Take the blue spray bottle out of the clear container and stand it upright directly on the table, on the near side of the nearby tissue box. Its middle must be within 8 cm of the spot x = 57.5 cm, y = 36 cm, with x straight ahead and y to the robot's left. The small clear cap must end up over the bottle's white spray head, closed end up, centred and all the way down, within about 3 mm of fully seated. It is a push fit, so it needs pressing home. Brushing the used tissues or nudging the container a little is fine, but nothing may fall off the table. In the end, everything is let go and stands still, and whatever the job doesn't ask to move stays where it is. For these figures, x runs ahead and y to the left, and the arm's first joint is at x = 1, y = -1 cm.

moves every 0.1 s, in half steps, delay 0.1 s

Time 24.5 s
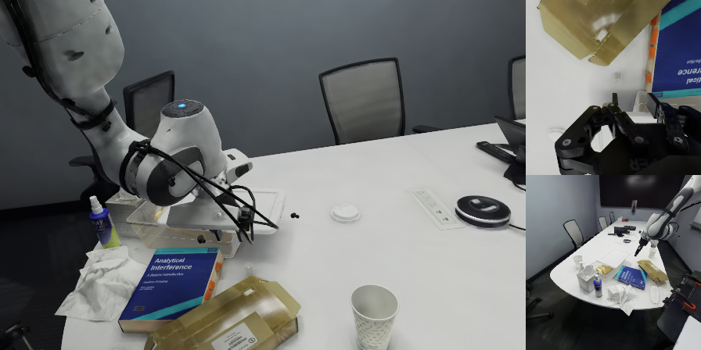C527 R465627412506597525402501520048e421481332

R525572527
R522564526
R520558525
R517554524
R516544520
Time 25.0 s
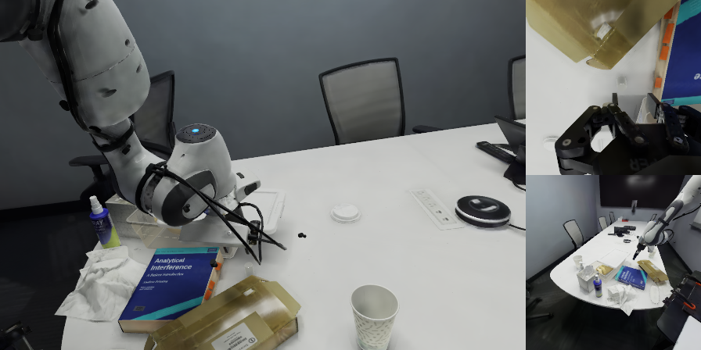C527 R467638415506596526402501521048e426490336

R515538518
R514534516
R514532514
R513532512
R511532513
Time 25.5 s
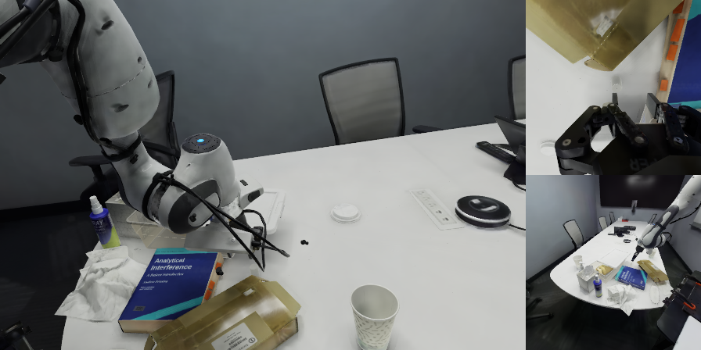C527 R468643417506596526402501521048e428495339

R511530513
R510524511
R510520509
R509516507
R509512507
